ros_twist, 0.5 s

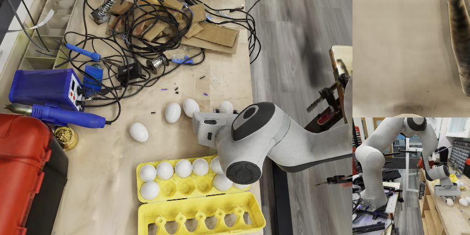R 536 -4 23, 0 -80 -60, 100 0 0, 44. Camera 666 364 711, 2 -45 -89, -100 -6 1

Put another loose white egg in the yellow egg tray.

twist: {linear: {x: 0.054, y: 0.105, z: 0.191}, angular: {x: 0.72, y: -0.01, z: -0.03}}
gripper: {position: 0.040}
